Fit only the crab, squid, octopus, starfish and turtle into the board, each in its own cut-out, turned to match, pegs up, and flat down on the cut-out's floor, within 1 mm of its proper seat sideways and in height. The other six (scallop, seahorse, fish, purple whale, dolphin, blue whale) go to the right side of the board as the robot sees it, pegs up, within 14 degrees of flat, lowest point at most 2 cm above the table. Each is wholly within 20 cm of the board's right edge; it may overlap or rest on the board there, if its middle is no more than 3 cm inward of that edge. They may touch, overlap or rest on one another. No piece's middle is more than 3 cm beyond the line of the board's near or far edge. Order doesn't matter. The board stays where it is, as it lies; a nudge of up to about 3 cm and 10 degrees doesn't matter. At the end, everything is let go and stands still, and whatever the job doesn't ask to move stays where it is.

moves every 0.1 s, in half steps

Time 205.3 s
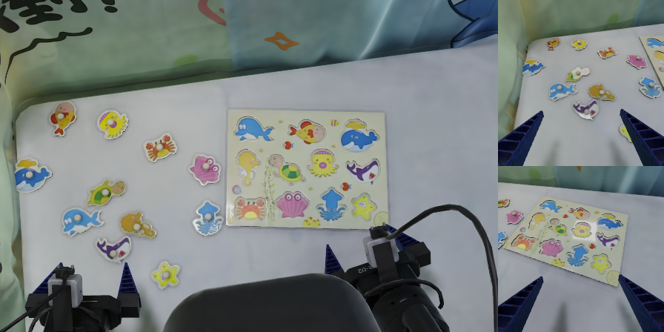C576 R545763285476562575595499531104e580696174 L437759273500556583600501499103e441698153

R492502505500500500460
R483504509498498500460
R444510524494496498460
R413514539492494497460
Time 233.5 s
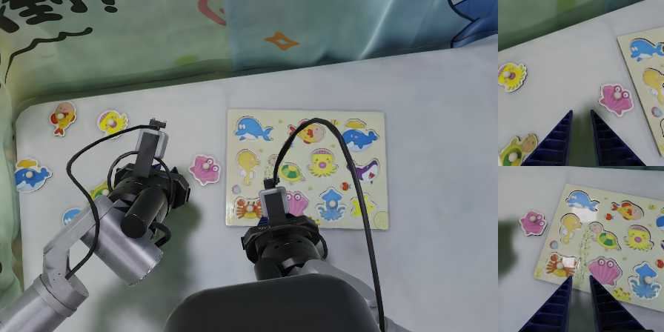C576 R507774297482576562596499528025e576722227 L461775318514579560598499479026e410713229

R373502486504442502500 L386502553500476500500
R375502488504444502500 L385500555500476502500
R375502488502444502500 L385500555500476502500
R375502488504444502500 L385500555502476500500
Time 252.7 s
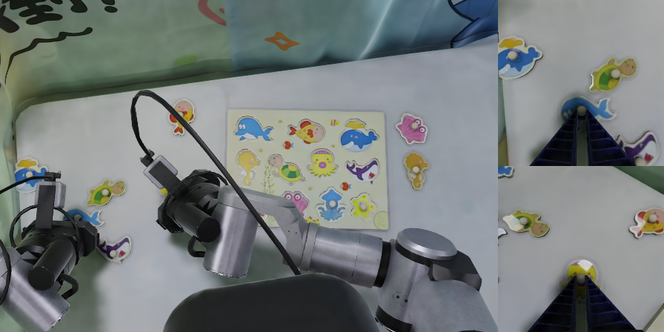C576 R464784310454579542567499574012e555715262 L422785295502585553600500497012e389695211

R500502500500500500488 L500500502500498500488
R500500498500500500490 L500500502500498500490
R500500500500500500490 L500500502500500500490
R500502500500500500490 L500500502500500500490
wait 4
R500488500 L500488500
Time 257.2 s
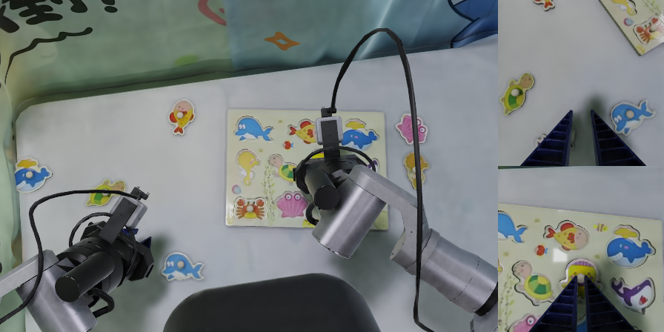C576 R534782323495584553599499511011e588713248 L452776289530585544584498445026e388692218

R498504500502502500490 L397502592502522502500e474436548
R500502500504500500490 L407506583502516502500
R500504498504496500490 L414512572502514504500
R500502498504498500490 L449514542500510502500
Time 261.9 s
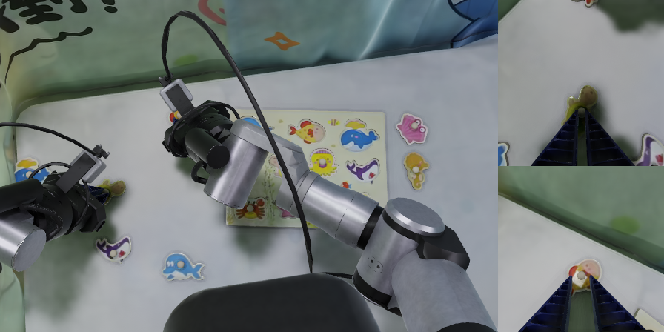C576 R467781345457572555579500562025e548708271 L435784308536584540575500433011e388688230

R495530508
R500520504e489488511
R500510500e497486514
R504502502500498498474
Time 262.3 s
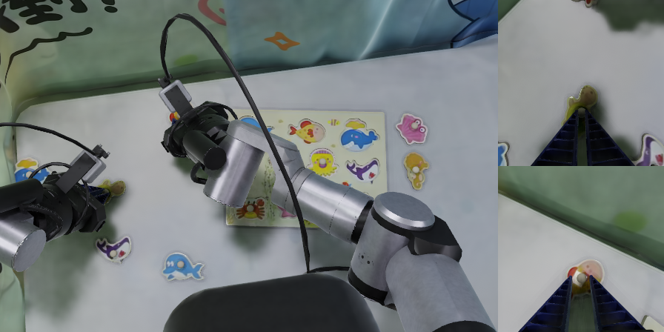C576 R467784345457572555579500562019e545706273 L435784307536584540575500433011e388688230

R502502500500498498474
R502502502500500498488
R500502500500500500490
R500500500500500500490
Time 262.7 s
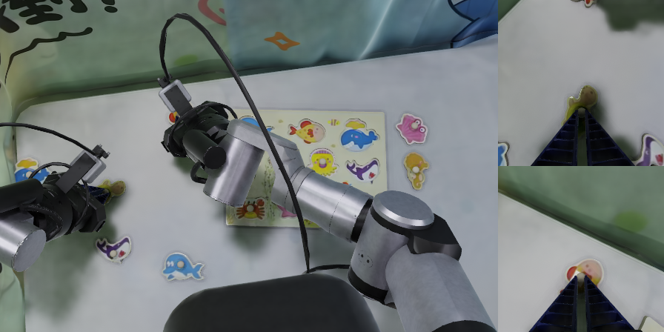C576 R467784345457572555579500562011e546706273 L435784307536584540575500433011e388687230

R502500500500500500490
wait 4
R500490500 L500490500
R500478500 L500478500
R506466498 L506464504500496500490
R514458495500502500490 L511454511502492500490
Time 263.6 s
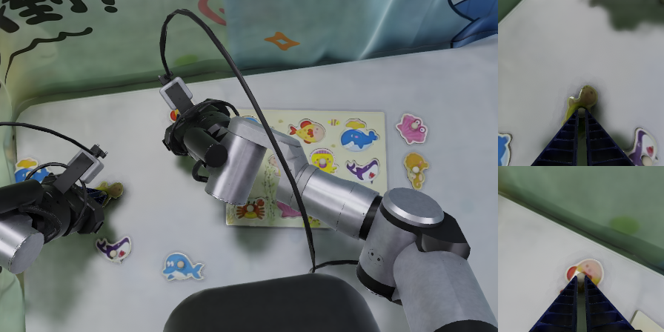C576 R469780345458573555579499562011e550706273 L435781306534585540576499436011e387686229

R550466482500508500490 L531460518504478500490
R576474472502512502490 L544470521504464498490
R605488460500516502490 L567482517502456496490
R616492453500518502490 L569488521502448498490
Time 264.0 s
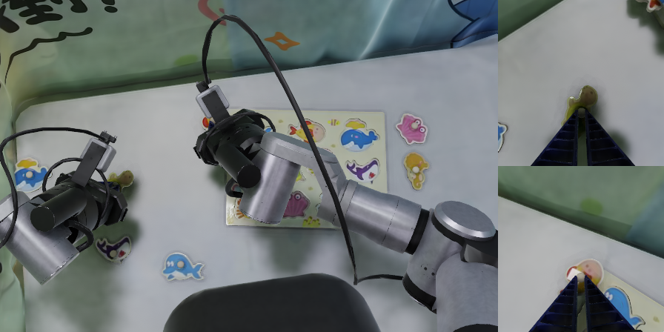C576 R484776340463572558584499555011e565708270 L441777309522585547590501456011e389691229

R624496451500518500490 L576490524502446496490
R622496451500518502490 L572492524502446496490
R622496453500518502490 L570492523502446498490
R622498453500518500490 L568492525502446500490
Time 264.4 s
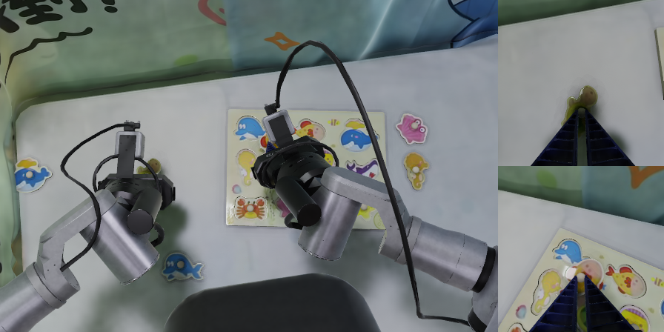C576 R514776329472572563591500541011e588708256 L456776314498585553600500503011e410709235

R624498453502520500490 L566494525502446500490e623554538
R626498454500520500490 L566496523500446500490e629540538
R624498451500518500490 L557504520500452498490
R624496455502518500490e565462413 L549510520502458500490
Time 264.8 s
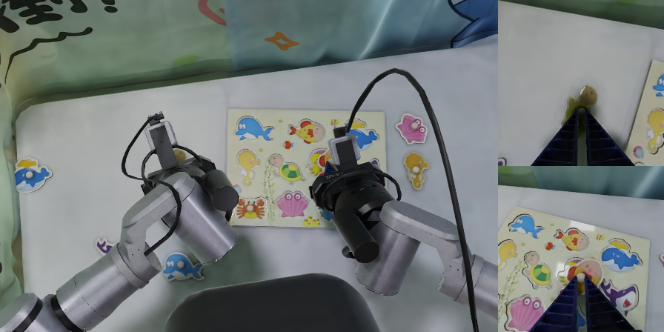C576 R540775319482572567596499527011e605702241 L469777317479584549592500539011e433716242

R626498454500520500490e557456410 L527522512500472500490
R628498456500520500490 L515526509500488500490e522490522
R628498454500518500490 L501526508e499488518
R630498452500520500490 L501520508
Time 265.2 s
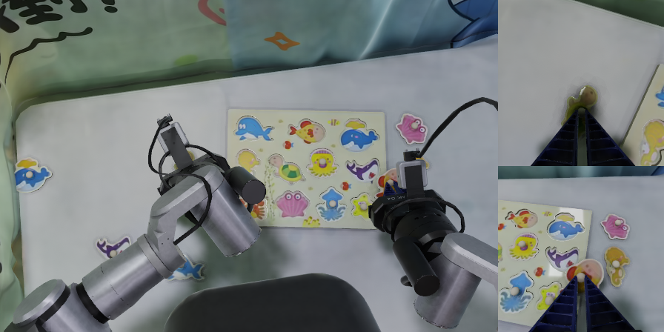C576 R567775309491572569599500513011e615690225 L472782318474585547588500548011e440716246

R628498454500520498490 L500514506
R628500454500518498490 L500508504
R615506461500516498490e507458436 L502504504502500500516
R605514464500516498490e498476444 L504500504502500498516e489488517
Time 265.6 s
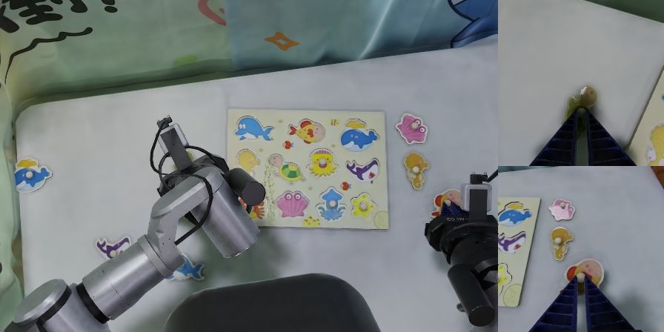C576 R591776300500572569600500500011e619680213 L471785318474584547588501548019e440716246

R566524477500510500490 L504498502500502498512e486484521
R535532489 L499492510
R512528499 L506494506
R504526500 L506496506
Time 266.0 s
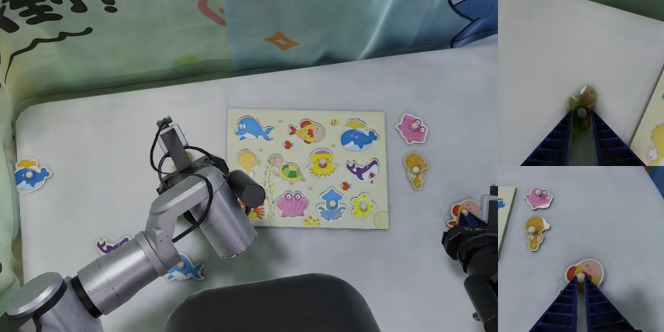C576 R598782298502572569600500497011e618681209 L471784318474584547588501547026e438714248

R500518502 L504498502
R500512502 Le493486517
R500504502500500500516 Le493488515
R500500502500500500516 L498496506
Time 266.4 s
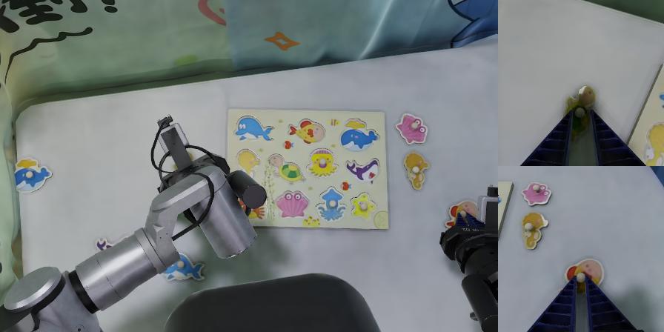C576 R598784298502573569600500497019e617683209 L471784319474584547588500547026e437713249

R500500502502500500512e494506494
Re494508494
hold
hold
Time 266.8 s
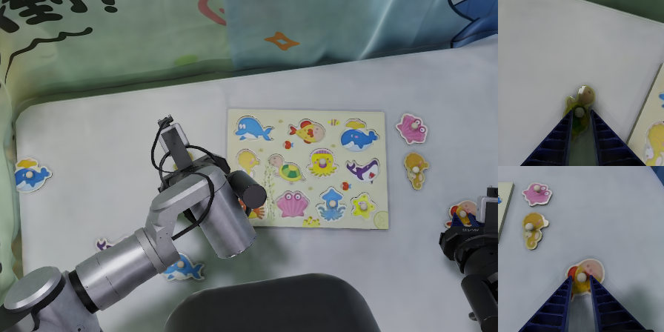C576 R597784298502572569600500497025e617684208 L472784319475584547588500547026e437713250

hold
hold
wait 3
R500490500 L500490500
R500478500 L500478500
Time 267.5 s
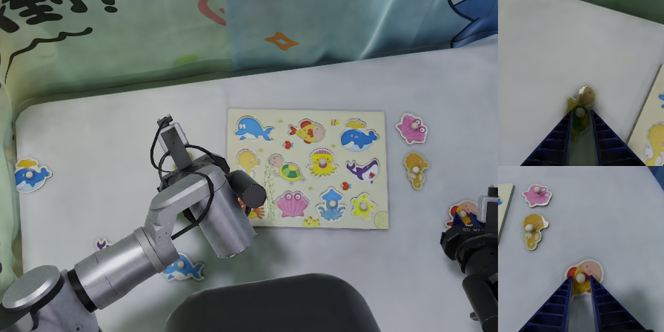C576 R598783298502572569600500497025e617683208 L471783319475584547588500547026e436712250

R490466503 L492466499
R480462502498498500500 L484462501502498500500
R441470510498494500500 L452470498502496500500
R409478513498490500500 L424478496502494500500e437490489
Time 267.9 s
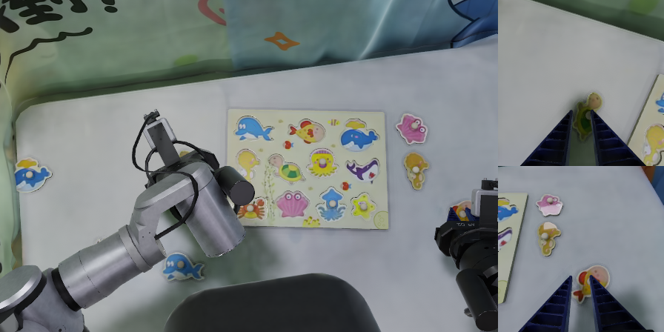C576 R591776299502573569600498499025e618681211 L464776319474584548587500549026e430711249

R372488516498484504500 L394490492504492502500e422490476
R360494519498484502500 L386494491504492502500
R354498521498484502500e461584539 L381500489504490502500
R354498521496482504500 L382500491504490502500
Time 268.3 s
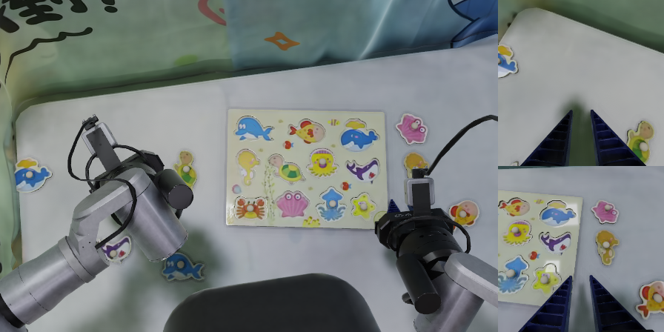C576 R563776303494574567599498511025e612694219 L440775317469582549584500554026e413708243

R356498521496482504500 L383500489502492502500
R356496521498484502500e428584549 L380500491504492502500
R356498519498484500500e414582548 L378502491504492502500e450488444
R360500519496484500500 L381508487502490502500e458490445
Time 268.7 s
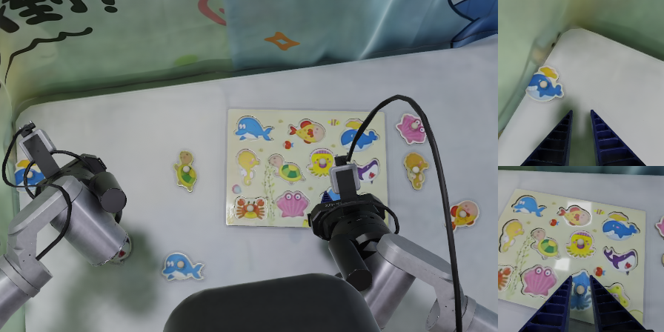C576 R534775307486576564597499523025e597711230 L416775316465580549581500558026e401704233

R362500521496482500500 L393510488504490502500
R360500521498482500500 L402514490502492502500
R362500519498484500500e394538552 L438514491
R362500517496484500500e390528550 L466510493
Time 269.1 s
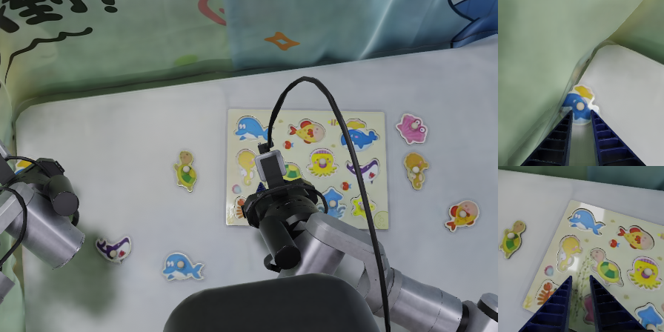C576 R508775311479577561594500533025e580719241 L400777315462579549579500562026e396701228

R364502520496484498500 L490508497
R364506520496482498500 L492504497
R380510517498484498500 L496502498
R399512514498488498500
